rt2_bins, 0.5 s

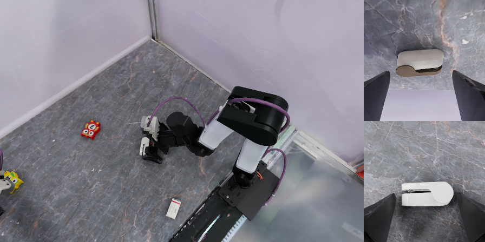R 324 -152 25, 71 57 -41, 62 -78 -1, 85. L 486 378 41, -3 9 -100, -99 -14 2, 85. Camera -1 8 805, 34 -36 -87, -72 -70 1

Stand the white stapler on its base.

0 129 127 127 128 129 127 0 128 128 127 128 128 128 0
